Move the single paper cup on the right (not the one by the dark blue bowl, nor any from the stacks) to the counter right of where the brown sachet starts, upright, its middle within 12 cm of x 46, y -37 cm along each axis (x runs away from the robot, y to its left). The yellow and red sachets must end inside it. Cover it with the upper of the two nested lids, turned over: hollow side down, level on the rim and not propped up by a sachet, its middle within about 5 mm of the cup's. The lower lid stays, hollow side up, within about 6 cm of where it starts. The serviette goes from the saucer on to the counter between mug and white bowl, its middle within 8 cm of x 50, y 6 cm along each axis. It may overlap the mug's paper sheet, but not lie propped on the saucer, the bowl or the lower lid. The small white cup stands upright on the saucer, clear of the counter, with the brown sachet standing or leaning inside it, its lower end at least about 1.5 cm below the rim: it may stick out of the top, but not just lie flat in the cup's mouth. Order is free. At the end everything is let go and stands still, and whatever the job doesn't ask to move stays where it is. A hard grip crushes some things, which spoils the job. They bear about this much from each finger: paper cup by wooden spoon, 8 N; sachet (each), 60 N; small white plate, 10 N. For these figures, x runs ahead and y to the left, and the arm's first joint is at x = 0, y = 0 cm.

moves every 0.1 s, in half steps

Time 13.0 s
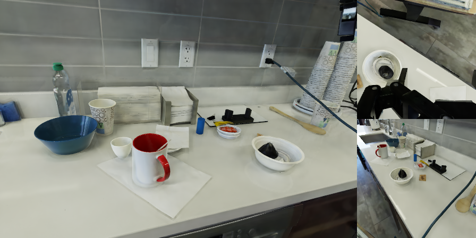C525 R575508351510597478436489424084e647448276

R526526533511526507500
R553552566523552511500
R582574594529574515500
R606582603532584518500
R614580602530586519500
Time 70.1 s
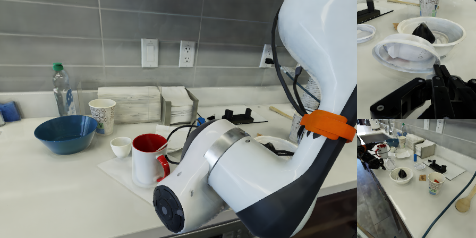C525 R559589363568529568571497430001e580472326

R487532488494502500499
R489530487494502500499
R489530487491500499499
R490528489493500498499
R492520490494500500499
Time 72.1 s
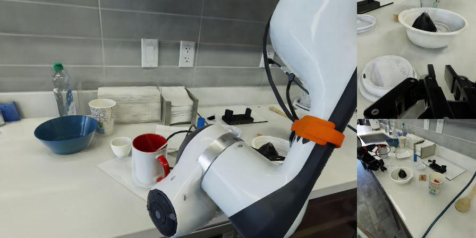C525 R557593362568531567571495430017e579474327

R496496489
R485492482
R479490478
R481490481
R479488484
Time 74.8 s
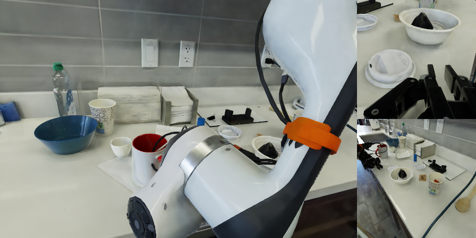C525 R551590356569531566571494429017e577475324

R498434513492508520500
R497440527480520545500
R496456542468528564500
R502478554462532579540
R510494558461534582540
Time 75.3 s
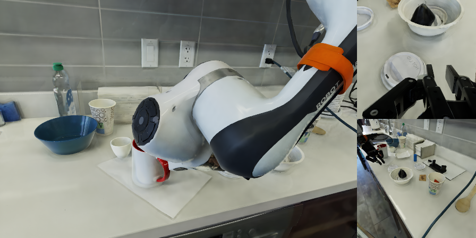C525 R547585362564561547558503418025e591463323

R513506555463534583540
R512512547465534582540
R508514542465534582540
R506514540467536582536
R505512545469536581527
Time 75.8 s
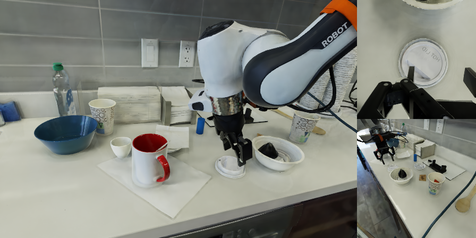C525 R544588372528595513531503405071e609453319

R506512547468536579518
R509508533481524555509
R515504518494512530500
R511502500502504512500
R504500488504500505500
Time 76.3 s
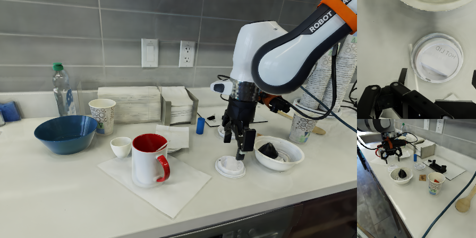C525 R545589378502600498517498402084e615451319

R505498490504498505500
R506496492
R508496493
R509496497
R508498499
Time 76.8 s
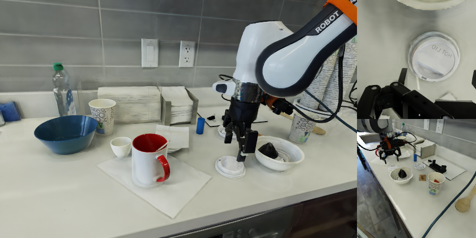C525 R545589376500600500518500402084e615450317

R505500502
hold
R497502503
R496502501
R494502500
R494502500
R496502501
R496502501
R496502501
R496502501
R494520502
R494532502
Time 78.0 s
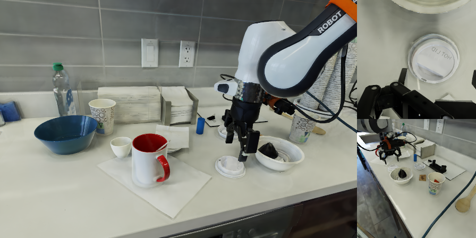C525 R546589376499600500518500402084e615450317

R494536502
R497540503
R500536506
R500532506
R500530506
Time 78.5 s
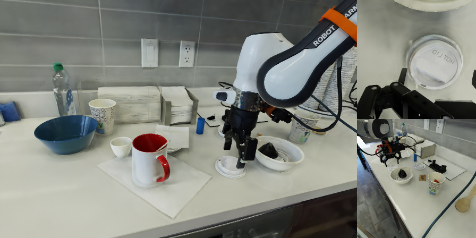C525 R545595376498600498519499402084e615452322

R498522505
R498522505503502497500
R498520505503502497500
R498522505503502497500
R498518507503502497500
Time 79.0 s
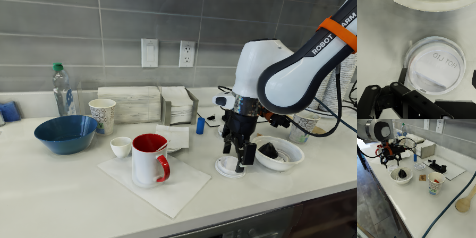C525 R545598376498600498519499402084e614454324

R498514507503504497500
R498508507503504497500
R496506508503502497500
R496504508505502496500
R498504507505502496500
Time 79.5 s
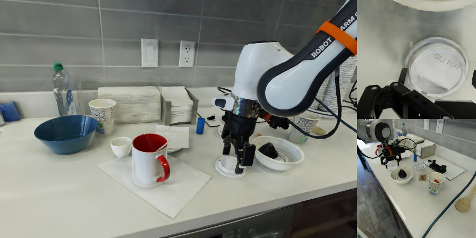C525 R545599376499600499519499402084e614454325

R498504505
R499504503
hold
hold
hold
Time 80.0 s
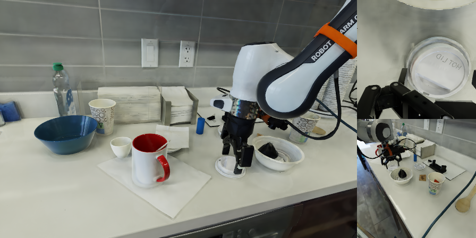C525 R545600377500600500518500402084e613454326

hold
R500498500500500500488
R500498500500500500488
R500498500500500500491
hold
